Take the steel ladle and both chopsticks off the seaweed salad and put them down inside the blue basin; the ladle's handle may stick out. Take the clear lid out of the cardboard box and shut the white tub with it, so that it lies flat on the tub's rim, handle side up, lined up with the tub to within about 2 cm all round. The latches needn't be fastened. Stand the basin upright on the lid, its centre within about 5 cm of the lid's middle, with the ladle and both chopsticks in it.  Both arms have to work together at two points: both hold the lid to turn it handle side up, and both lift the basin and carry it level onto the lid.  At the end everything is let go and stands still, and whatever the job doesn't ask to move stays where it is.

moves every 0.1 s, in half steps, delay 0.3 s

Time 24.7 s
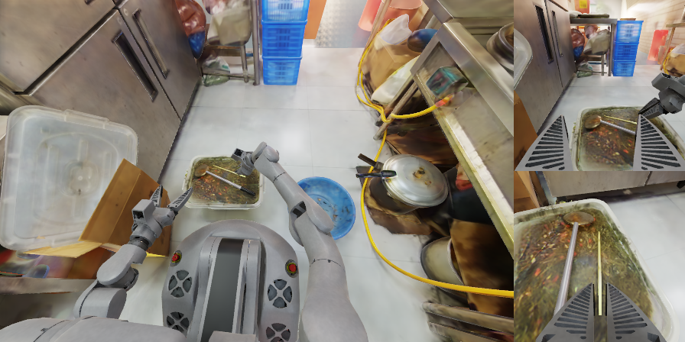C561 R461725376454585524539495592019e523641275 L408671328510540591599499490119e388638167

R504498504
R504498504
R504498504
R504500502
hold
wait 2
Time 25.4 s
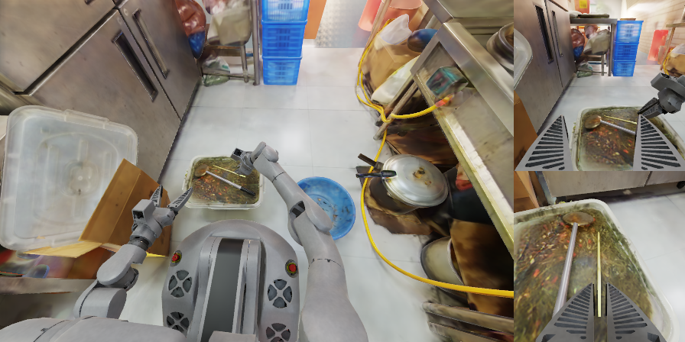C561 R460725377454585525539495592019e522641276 L408671328510540591599499490119e388638167

hold
R492514503
R486528507
R477534508
R477530510502498500500
R480520505
R482516505
R486516507
R486514507
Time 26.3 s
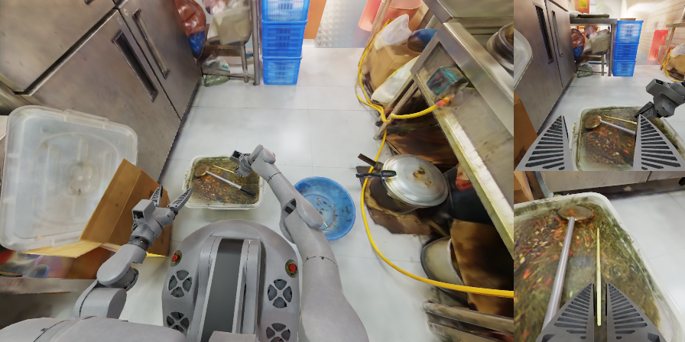C561 R458732379455586525539494592019e516639277 L408671328510540591599499490119e388638167

R488506505
R488504503
R490506503
R490508503
R492504503
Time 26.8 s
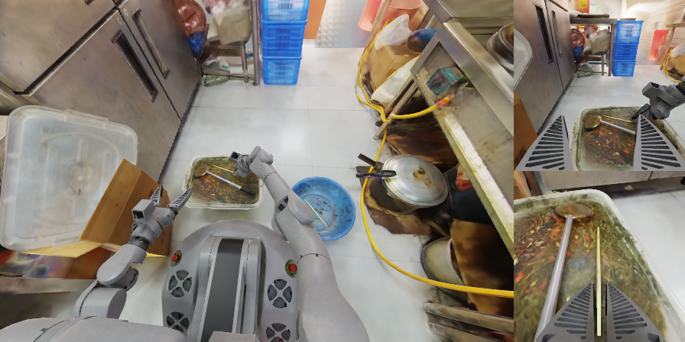C561 R456736380455586525539494592019e510637278 L408671328510540591599499490119e388638167

R490504503
R490506503
R490502501
R490500501
R494502498e488492503
